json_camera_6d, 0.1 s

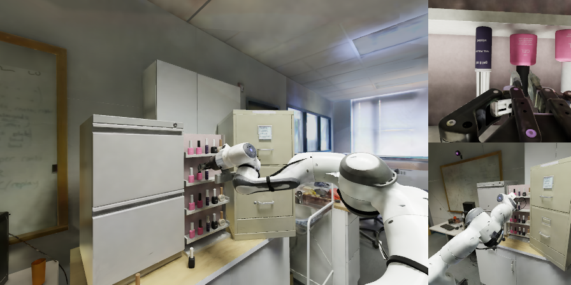R -78 148 952, -65 32 69, -73 0 -68, 16. Camera 573, -1 -100 1
{"arm": {"position": [-0.078, 0.148, 0.952], "rotation": [0.219, 0.946, -0.239, -0.729, -0.004, -0.685], "gripper": 0.016}}

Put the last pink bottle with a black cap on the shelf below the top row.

{"arm": {"position": [-0.078, 0.145, 0.950], "rotation": [0.223, 0.946, -0.235, -0.730, 0.002, -0.683], "gripper": 0.000}}
